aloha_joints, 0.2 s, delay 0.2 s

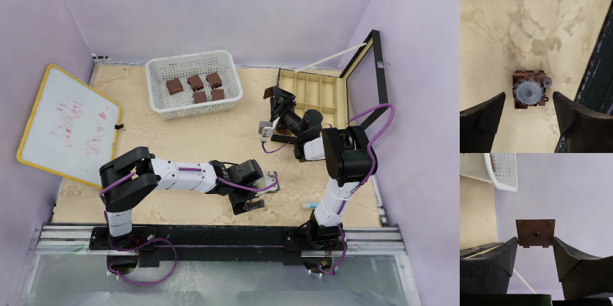R joints 7 107 37 72 -37 -90, 457 -177 180, 72 69 1, -1 0 100, 56. L joints -70 106 64 -19 3 8, 131 -76 36, 10 -48 -87, -98 -19 -1, 75. Camera -186 12 975, 46 -4 -89, 0 -100 4
[-1.228, 1.842, 1.112, -0.330, 0.046, 0.133, 0.85, 0.120, 1.859, 0.644, 1.252, -0.650, -1.564, 0.63]

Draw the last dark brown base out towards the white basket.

[-1.223, 1.891, 1.130, -0.305, 0.049, 0.137, 0.85, 0.120, 1.859, 0.644, 1.252, -0.650, -1.564, 0.16]
